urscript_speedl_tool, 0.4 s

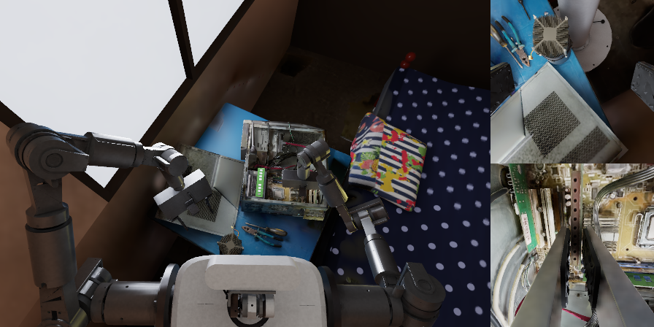R 276 1226 439, 18 98 -2, -97 18 14, 9. L -145 1006 260, 24 91 -33, -81 0 -59, 94. Camera 1339, 2 91 42, 100 -2 0

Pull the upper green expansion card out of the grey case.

speedl(in_tool([-0.027, 0.018, -0.057, -0.24, 0.02, 0.12]), a=5) # right
rq_move(255) # right
speedl(in_tool([0.000, 0.000, 0.000, 0.00, 0.00, 0.00]), a=5) # left
rq_move(0) # left
